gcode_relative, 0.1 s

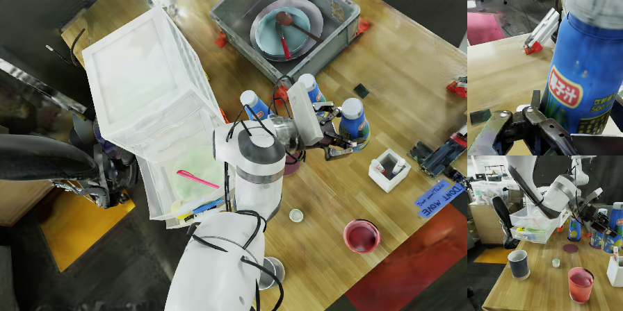R 781 -191 170, 31 -83 -47, -94 -34 -1, 67. Camera 467 -203 979, 26 35 -90, 11 -94 -33

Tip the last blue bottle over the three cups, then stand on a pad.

G91 G1 X-22.5 Y18.5 Z7.1 A0.1 B0.0 C-1.9 S27.3
